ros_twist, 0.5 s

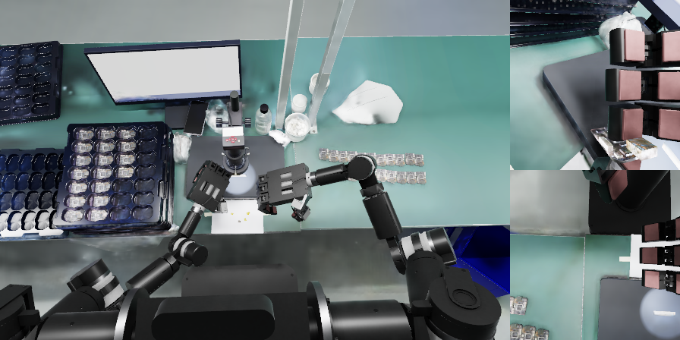R 368 -186 217, -78 30 -54, 62 45 -65, 71, tips -29 89 164, -14 164 189, -20 188 165, -18 207 137. L 529 78 36, 23 -68 -70, -96 -28 -4, 0, tips -14 -101 156, -23 -89 112, -29 -107 89, -29 -126 65. Camera 60 -48 1466, 34 -2 -94, -4 -100 1

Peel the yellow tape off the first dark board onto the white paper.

right_twist: {linear: {x: 0.000, y: 0.000, z: 0.000}, angular: {x: 0.00, y: 0.00, z: 0.00}}
right_gripper: {position: 0.071}
right_thumb: {thumb_x: 0.000, thumb_y: 0.000, thumb_z: 0.000}
right_index: {index_x: 0.000, index_y: 0.000, index_z: 0.000}
right_middle: {middle_x: 0.000, middle_y: 0.000, middle_z: 0.000}
right_ring: {ring_x: 0.000, ring_y: 0.000, ring_z: 0.000}
left_twist: {linear: {x: 0.002, y: 0.018, z: -0.001}, angular: {x: -0.02, y: 0.02, z: 0.02}}
left_gripper: {position: 0.000}
left_thumb: {thumb_x: 0.000, thumb_y: 0.000, thumb_z: 0.000}
left_index: {index_x: 0.000, index_y: 0.000, index_z: 0.000}
left_middle: {middle_x: 0.000, middle_y: 0.000, middle_z: 0.000}
left_ring: {ring_x: 0.000, ring_y: 0.000, ring_z: 0.000}
